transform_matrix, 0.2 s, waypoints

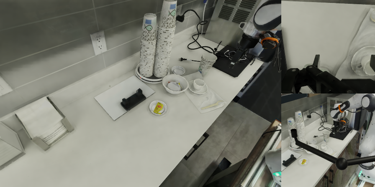R 431 -191 165, -1 8 -100, -9 99 9, 88. Camera 269 607 620, 50 -43 -75, -63 -78 3
matrix: -0.996 -0.093 -0.010 0.431 -0.093 0.992 0.085 -0.191 0.002 0.085 -0.996 0.165; gripper: 0.088

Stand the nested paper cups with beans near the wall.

matrix: -0.981 -0.142 0.133 0.455 -0.126 0.985 0.119 -0.224 -0.148 0.100 -0.984 0.150
